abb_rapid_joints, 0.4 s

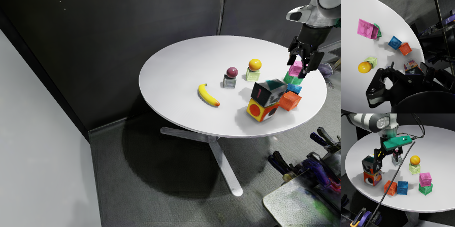R joints -14 2 3 -144 -1 145 -70, 455 -88 167, -1 -2 -100, -87 49 0, 88. Camera 147 537 533, 66 -24 -71, -42 -90 -8
MoveAbsJ [-14.0,1.6,3.4,-143.9,-1.1,145.4,-70.4], vmax, fine, tool0;
g_MoveTo 87.7;

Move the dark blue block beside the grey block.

MoveAbsJ [-19.7,10.5,2.7,-140.4,-0.8,150.8,-114.8], vmax, fine, tool0;
g_MoveTo 88.2;
